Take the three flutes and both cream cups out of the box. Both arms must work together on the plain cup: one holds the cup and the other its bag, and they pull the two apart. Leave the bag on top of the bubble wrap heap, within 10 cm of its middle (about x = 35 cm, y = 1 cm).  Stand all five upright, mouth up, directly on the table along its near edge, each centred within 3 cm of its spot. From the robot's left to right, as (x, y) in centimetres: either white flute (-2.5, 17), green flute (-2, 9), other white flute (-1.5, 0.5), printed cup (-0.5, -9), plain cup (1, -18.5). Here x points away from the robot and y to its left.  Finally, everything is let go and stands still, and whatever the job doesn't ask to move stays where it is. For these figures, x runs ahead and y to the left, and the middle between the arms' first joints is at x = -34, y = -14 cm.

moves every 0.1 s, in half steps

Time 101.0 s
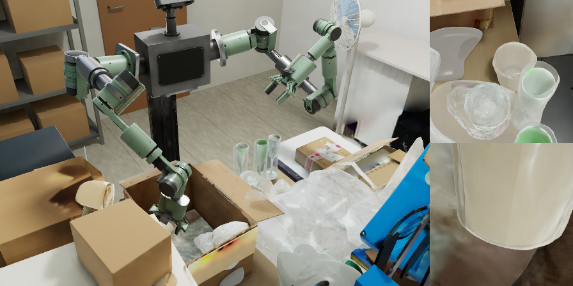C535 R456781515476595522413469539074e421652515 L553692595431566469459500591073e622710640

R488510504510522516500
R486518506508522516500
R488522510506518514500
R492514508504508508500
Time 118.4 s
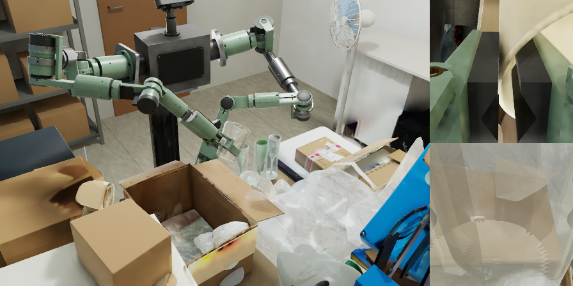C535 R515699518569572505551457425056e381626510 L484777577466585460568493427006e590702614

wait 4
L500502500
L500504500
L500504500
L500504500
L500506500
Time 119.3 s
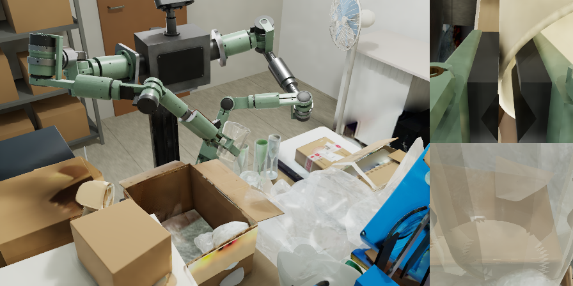C535 R515699518569572505551457425056e381626510 L484778576466585460568492427006e590703614

L500506500e500516508
L500504500e500518508
L500506502
L500506500
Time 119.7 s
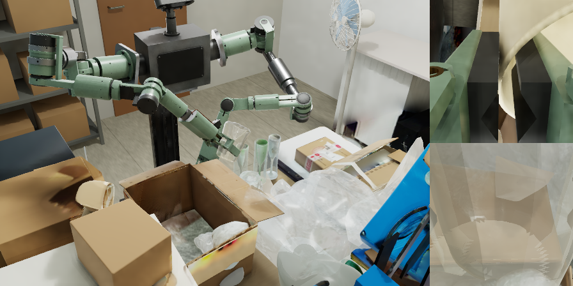C535 R515699518569572505551457425056e381626510 L484779576466585460568492427006e590705615

L500504500
L500504500
L500506500
L500506500
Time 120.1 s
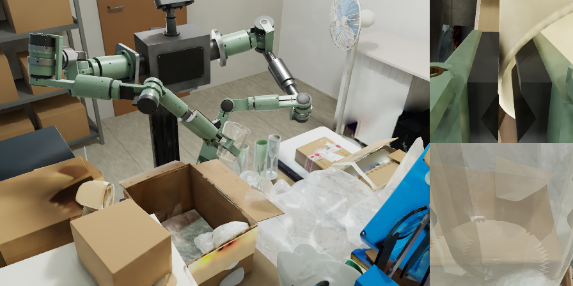C535 R515699518569572505551457425056e381626510 L484779576466585459568492427006e590705615

L500500500
L500500500
hold
hold
L500500500500500500518
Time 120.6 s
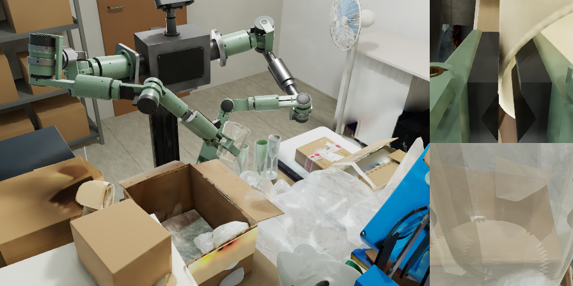C535 R515699518569572505551457425056e381626510 L484779576466585459567492427006e590706615

L500500500500500500518
L500500500500500500516
L500500500500500500505
hold
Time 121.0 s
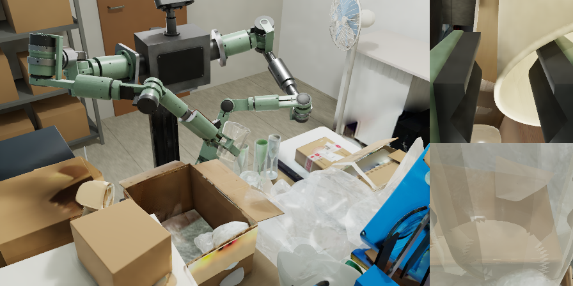C535 R515699518569572505551457425056e381626510 L484779576466585459567492427022e591705615

hold
hold
L512468516
L524436532
L521428546
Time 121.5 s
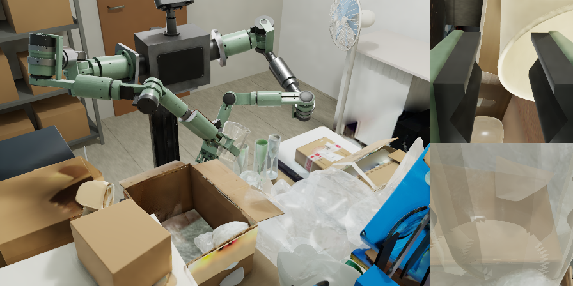C535 R515699518569572505551457425056e381626510 L487772581466585460567492427022e593702615

L517430552
L508462530
L502492504e500510504
Le498514506
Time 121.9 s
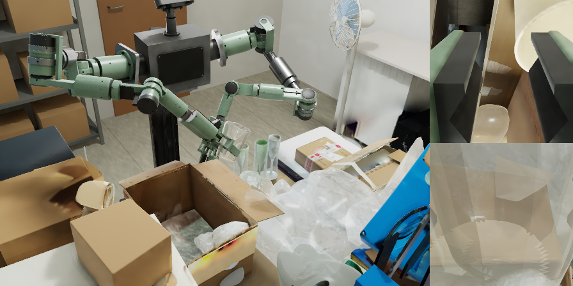C535 R515699518569572505551457425056e381626510 L489765587466585460567492427022e594700615

hold
hold
hold
R512502494496500498490e510504500
R546506481490498498490e540516499
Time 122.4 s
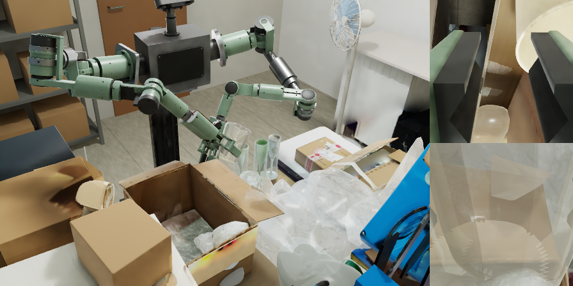C535 R518699516569572503551455427056e384628510 L489765587466585460567492427022e594701615

R588514469482496496490e578534499
R625528464476496494490e610554502
R647542460474496494490e632576512
R657560468474498496490e644594524
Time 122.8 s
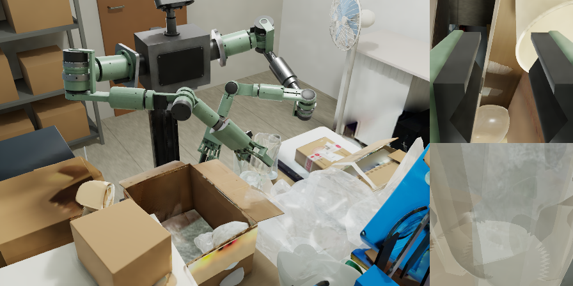C535 R546705507573568492550440437056e407640512 L489765587466585460567492427022e594701615

R650584480478502498490e643608542
R634608496482504502490e635618556
R604626506486506506490e619616568
R576638521492506510490e599608576
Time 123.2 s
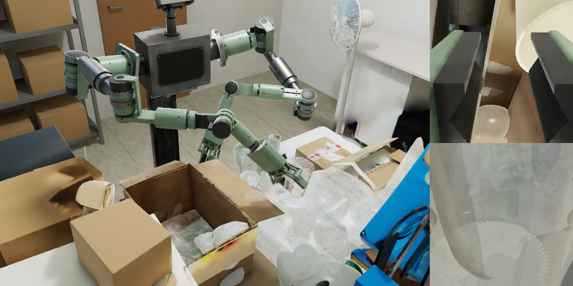C535 R571728504571568480549433444056e433663523 L489765587466585460567492427022e594701615

R548630525496506512490e575590571
R526608526498506510490e553566559
R512568522500502506490e529538536
R504526510e510514514
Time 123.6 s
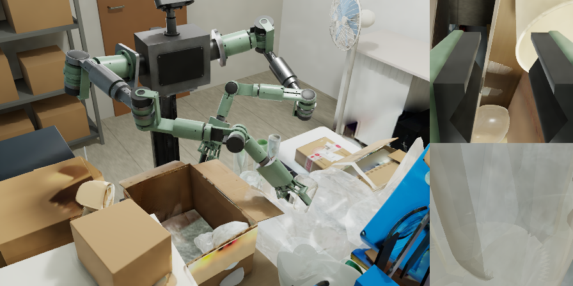C535 R577747509566572477552435444056e444676534 L489765587466585460567492427022e594701615

R500506502
hold
hold
hold
R500500500500500500521
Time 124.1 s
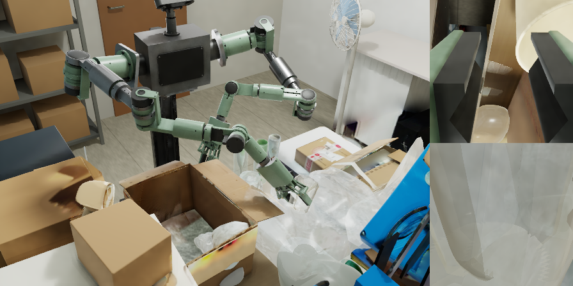C535 R577747509566572477551435444056e444676534 L489765587466585460567492427022e594701615

R500500500500500500521
R500500500500500500519
R500500500500502500508
hold
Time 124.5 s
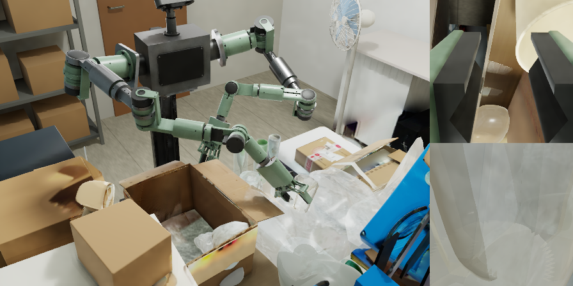C535 R577747509566572477551435443075e444675533 L489765587466585460567492427022e594701615

hold
hold
R478472508
R456442515
R448434515
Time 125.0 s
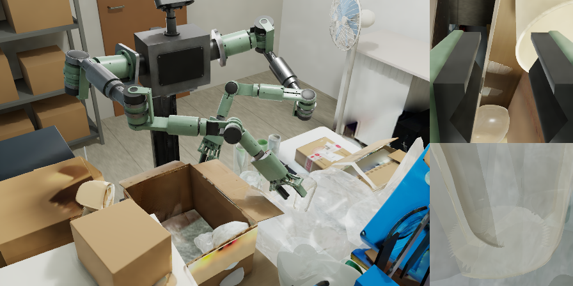C535 R571740512565572478551436443075e438671527 L489765587466585460567492427022e594701615

R448430511
R448432511
R450432511
R472462506
